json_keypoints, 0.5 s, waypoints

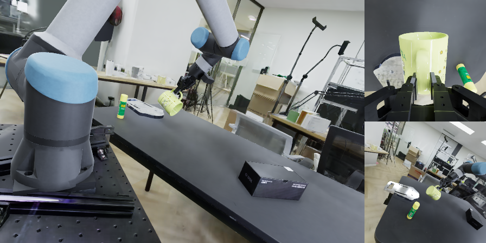R 520 375 174, -29 39 -88, -89 -44 10, 16. Camera -49 -440 349, 59 75 -30, 80 -53 27
{"arm": {"points": [554.5, 328.9, 279.6, 536.1, 383.1, 172.6, 504.0, 367.3, 176.1]}}

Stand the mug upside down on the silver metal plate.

{"arm": {"points": [574.1, 306.2, 255.7, 533.3, 392.1, 181.9, 515.7, 382.5, 183.2]}}
